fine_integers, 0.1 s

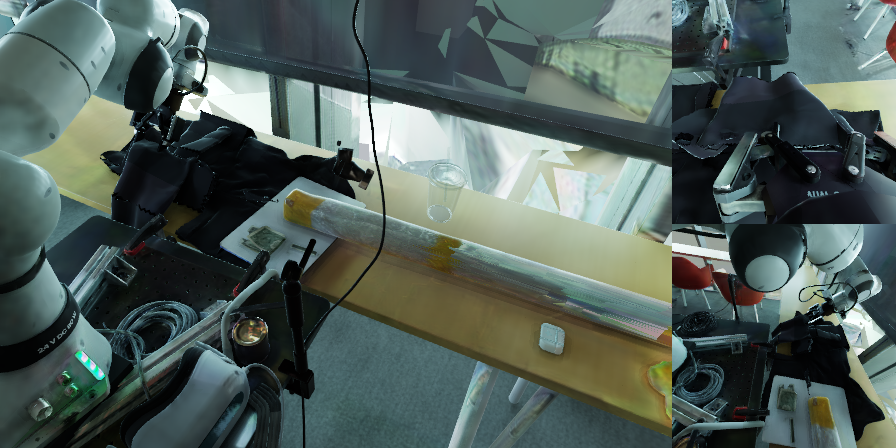R 514 328 90, -70 2 -72, 4 100 -1, 78. Camera -152 -544 745, 66 34 -67, 47 -89 0
51398,32763,9031,-580,-23698,-41,7785

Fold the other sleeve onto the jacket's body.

51545,32238,9194,-581,-23728,94,3872
